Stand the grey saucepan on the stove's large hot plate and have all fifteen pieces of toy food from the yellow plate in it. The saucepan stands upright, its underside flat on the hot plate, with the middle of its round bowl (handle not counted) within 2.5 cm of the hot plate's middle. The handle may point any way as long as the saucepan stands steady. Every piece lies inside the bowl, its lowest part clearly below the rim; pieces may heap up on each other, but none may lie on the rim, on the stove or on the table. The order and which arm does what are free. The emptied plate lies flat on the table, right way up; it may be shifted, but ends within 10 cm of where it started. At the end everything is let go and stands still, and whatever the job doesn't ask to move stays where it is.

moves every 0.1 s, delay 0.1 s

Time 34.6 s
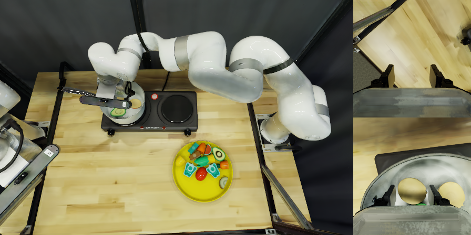C566 R442697356493600501599507489058 L405655277500600500556500583059

R500480500
R502466498
R505459495
R517464487
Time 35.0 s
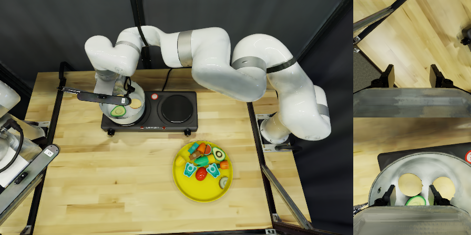C566 R444688355494600501599506489058 L405655277500600500556500583059

R528473480500498501500
R543485471500492499500
R550492465500488500500
R556500462500485499500
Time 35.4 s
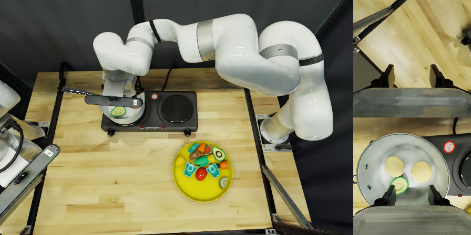C566 R460679343493600501600507500058 L405655277500600500556500583059

R558503463500482498500
R557508464500482498500
R555511464500482499500
R555515464500482498500
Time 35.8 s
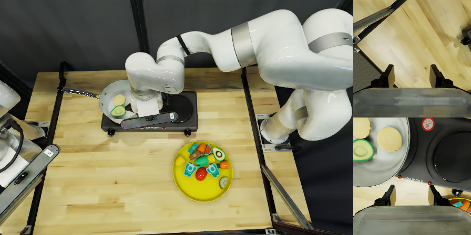C566 R480682330495600499597505525058 L405655277500600500556500583059

R555517465500482498500
R554520465500481499500
R554521465500481499500
R554522466501482498500
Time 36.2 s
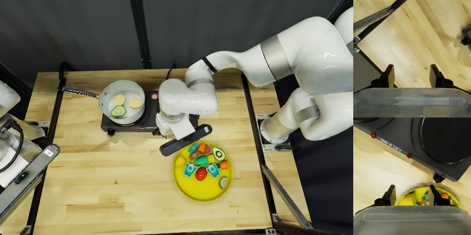C566 R503690314497600499585503552058 L405655277500600500556500583059

R553522466501482499500
R553522466501481499500
R553522466501481498500
R550521468500485499500
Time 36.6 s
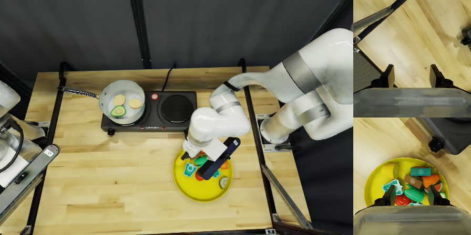C566 R525699299499600500567501574058 L405655277500600500556500583059

R547520470500489499500
R535515479501493499500
R524510486
R511504493
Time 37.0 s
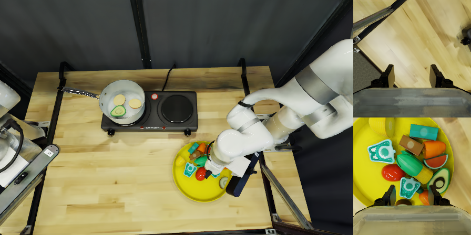C566 R542707288500600500557500583058 L405655277500600500556500583059

R503501499
hold
hold
R504500491500500500505
R508500483500499500505
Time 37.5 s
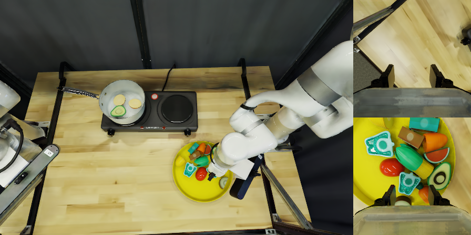C566 R544707287501600500556499583059 L405655277500600500556500583059

R514503474
R518507466
R513516477
R506523490
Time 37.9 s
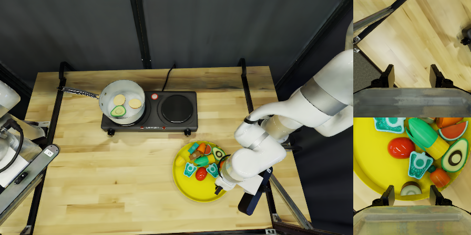C566 R549709275500600500556500583063 L405655277500600500556500583059

R505522498
R503517501
R502512501
R501510501
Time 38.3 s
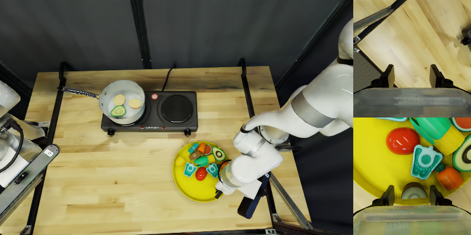C566 R551717274500600500555500583063 L405655277500600500556500583059

R501509501
R501509501
R501506501500500500460
R501502501500500500460
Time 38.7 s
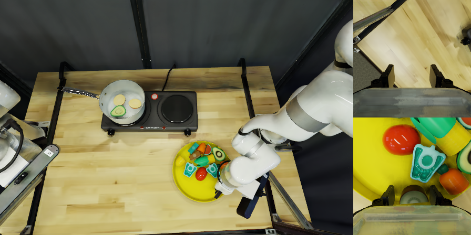C566 R551720274500600500555500583057 L405655277500600500556500583059

R500500500500500500460
R500500500500500500460
R500500500500500500460
R500500500500500500460
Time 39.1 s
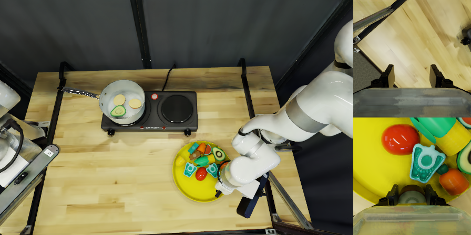C566 R551721274500600500555500583049 L405655277500600500556500583059

R500491500
R500482500
R497470499
R497462499
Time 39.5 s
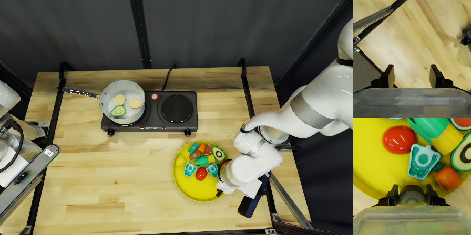C566 R552716275501600501555498583049 L405655277500600500556500583059

R482461506
R468465514
R456471523499507501490
R448474530499511501490
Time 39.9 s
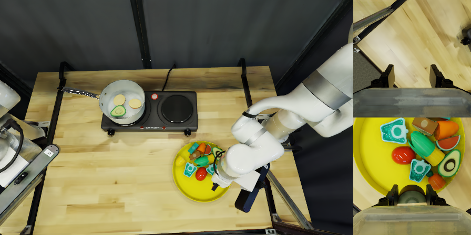C566 R543702280501600501556499583049 L405655277500600500556500583059

R445478533500513501490
R445480533500515501490
R445482534500515500490
R445482534500515500490
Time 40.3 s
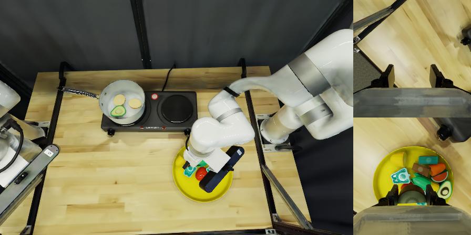C566 R520692294500600501572499570049 L405655277500600500556500583059

R444482534499515501490
R444481534499515501490
R445482534500515500490
R444483534500515500490
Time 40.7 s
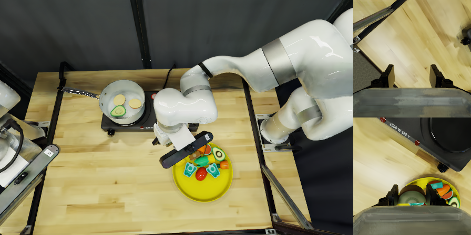C566 R497684309500600500586500551049 L405655277500600500556500583059

R443484534500515500490
R442485535500515501490
R442488535500514501490
R442491536500513500490
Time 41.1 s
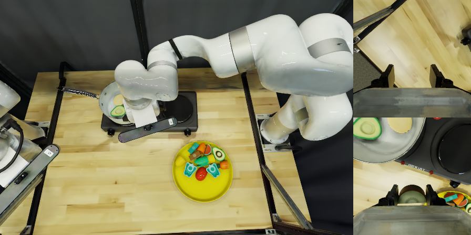C566 R474677324500600500595500530049 L405655277500600500556500583059

R447502532500508500490
R453511527500504501490
R471529517
R484541509
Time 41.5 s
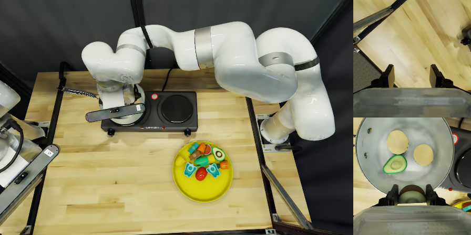C566 R453678336500600500598500520049 L405655277500600500556500583059

R496538503
R500529501
R501520500
R501515500
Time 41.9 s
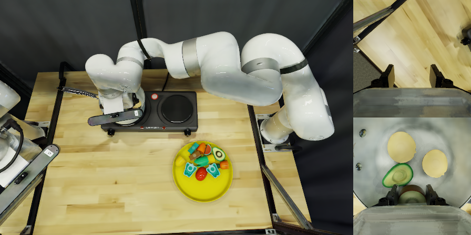C566 R451692338500600500598500520049 L405655277500600500556500583059

R501508500500500500514
R501503500500500500511
R500500500500500500509
hold
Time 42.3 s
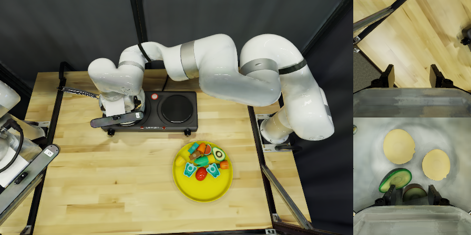C566 R451695338500600500598500520058 L405655277500600500556500583059

hold
hold
hold
hold
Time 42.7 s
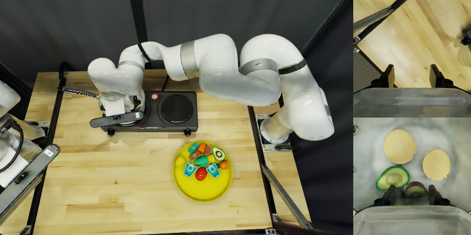C566 R451694338500600500598500520059 L405655277500600500556500583059

R500491500
R500481500
R501466498
R504458496
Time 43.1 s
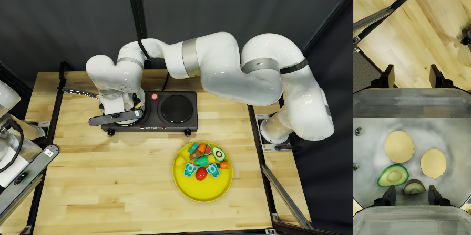C566 R452690338501600500598499520059 L405655277500600500556500583059

R515465486500504501500
R526476478500509501500
R533491475500524500500
R534500476500538500500
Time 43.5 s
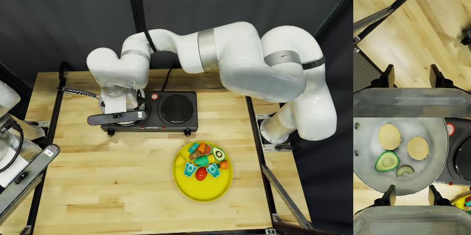C566 R459678331500600500600500505059 L405655277500600500556500583059

R535510476500540499500
R532513478500540500500
R531517479500540500500
R531518479500540499500
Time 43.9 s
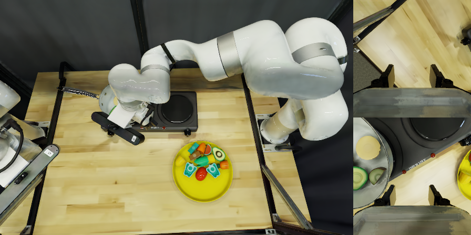C566 R473682322500600500582500442059 L405655277500600500556500583059

R530520479500540499500
R529521480500540500500
R530523481500540500500
R529523481500540499500
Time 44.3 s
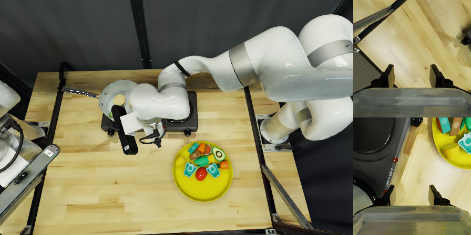C566 R484691313499600500529500404059 L405655277500600500556500583059

R529524481500539499500
R529525480500538500500
R525521484500522499500
R520516488500507499500
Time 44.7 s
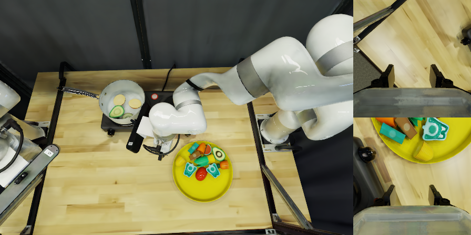C566 R496701305500600500471500404059 L405655277500600500556500583059

R509508493500503500500
R503502498
hold
hold
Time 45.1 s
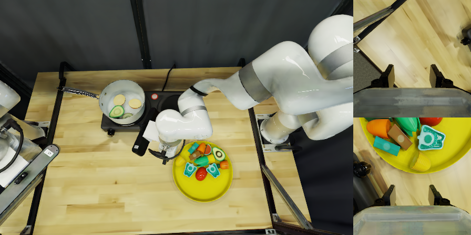C566 R499704302500600500467500406059 L405655277500600500556500583059

hold
R506502494
R513504488
R520510482
R524514478
R518516486
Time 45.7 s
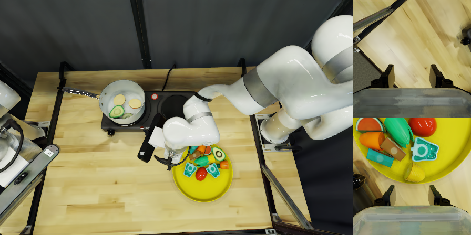C566 R505707296500600500466500406059 L405655277500600500556500583059

R508516495
R503513499
R503510500
R501508500
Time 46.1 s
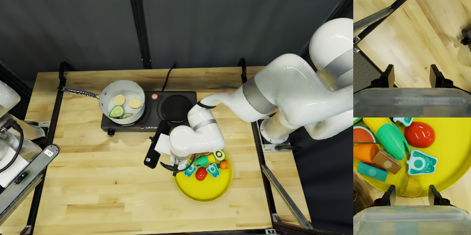C566 R509713294500600500467500406059 L405655277500600500556500583059

R501508500
R501508500
R501508500
R501508500
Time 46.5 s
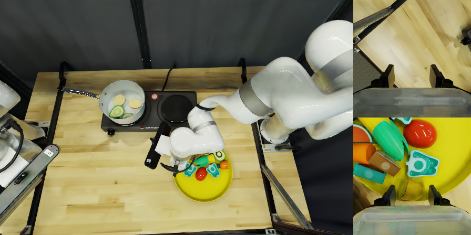C566 R509716294500600500467500406059 L405655277500600500556500583059

R501508501
R501508501
R500508500
R500505500500500500460
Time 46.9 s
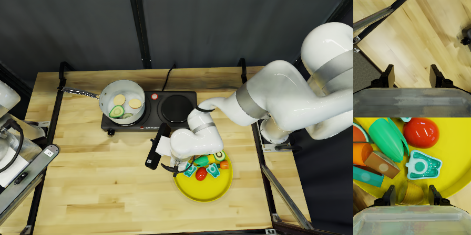C566 R509719294500600500467500406059 L405655277500600500556500583059

R500502500500500500460
R500500500500500500460
R501500500500500500460
R501501500500500500460
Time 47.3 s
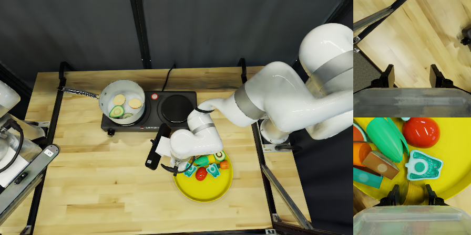C566 R509719294500600500467500406046 L405655277500600500556500583059

R500501500500500500460
R500491500
R501481501
R497467500
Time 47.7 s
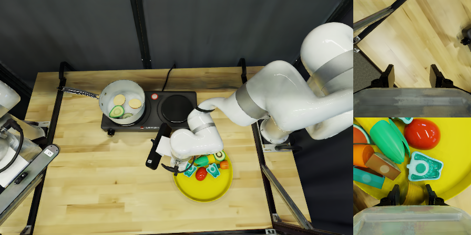C566 R509717294501600500467500406046 L405655277500600500556500583059

R496458501
R484451512499502501490
R474449524499504501490
R466450532500513502490
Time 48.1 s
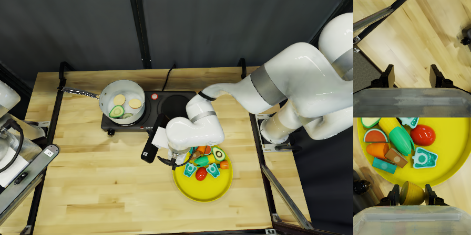C566 R507701298502600500465501406046 L405655277500600500556500583059

R463452536500521502490
R461454539500523502490
R461456540500524502490
R460460541500525502490
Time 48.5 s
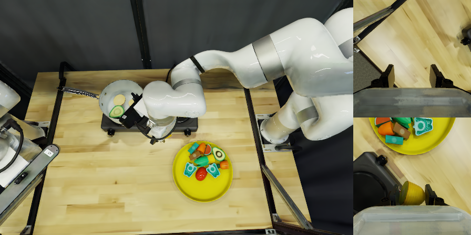C566 R492681314502600500438501422046 L405655277500600500556500583059

R459462543500525502490
R458468545500524501490
R456473547500524501490
R455483548500524501490
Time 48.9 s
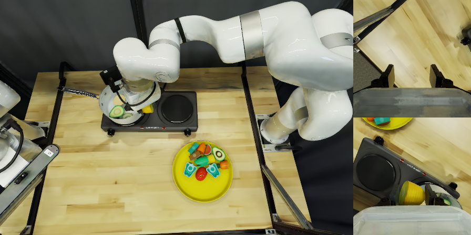C566 R476666333501600500413501451046 L405655277500600500556500583059

R454491549500524501490
R455498548500523500490
R456501548500523501490
R466508536500517501490
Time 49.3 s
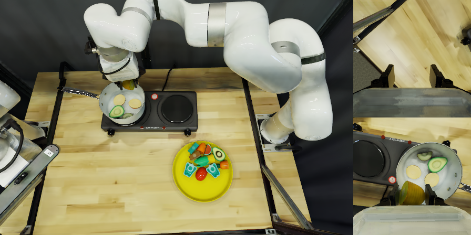C566 R458662354501600500401501487046 L405655277500600500556500583059

R476513523500511501490
R488531510500509500490
R496547503500508500490
R504558499499504499490
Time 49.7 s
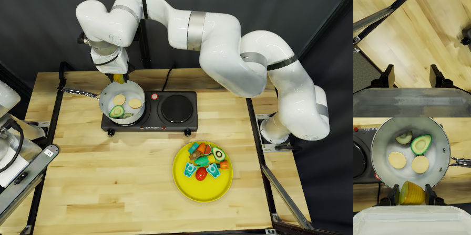C566 R449671362499600500400499506046 L405655277500600500556500583059

R504559499
R505546499
R504532499
R501519500
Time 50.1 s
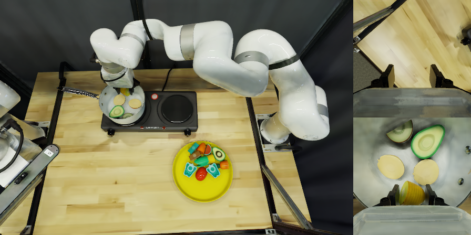C566 R450692362499600500400499508046 L405655277500600500556500583059

R501515500
R500507500500500500514
R500503500500500499511
R499500500500500500509
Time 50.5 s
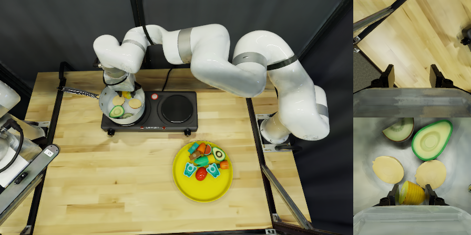C566 R450697362500600500400500508050 L405655277500600500556500583059

hold
hold
hold
hold
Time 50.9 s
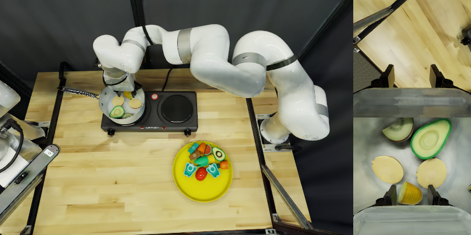C566 R450697362500600500400500508056 L405655277500600500556500583059

hold
R500490500
R500481500
R500466499
R501457497
